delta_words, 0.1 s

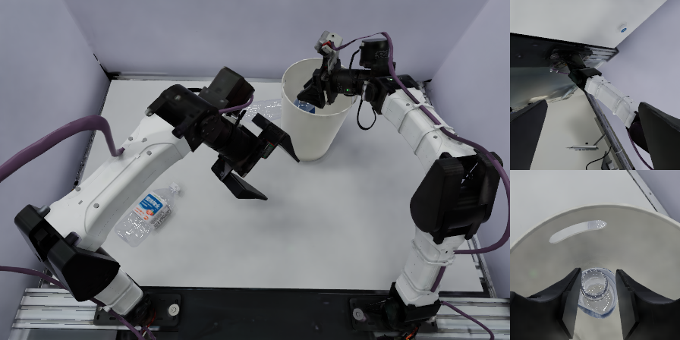R 133 581 541, -82 37 43, 46 1 89, 37. L 46 526 265, 58 81 0, 63 -45 64, 93. Camera 799, 1 88 47, 100 -1 0

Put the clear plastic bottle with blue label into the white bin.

R left 3 down 9 near 3 ccw 1 open 1 L tipaway 0 close 1
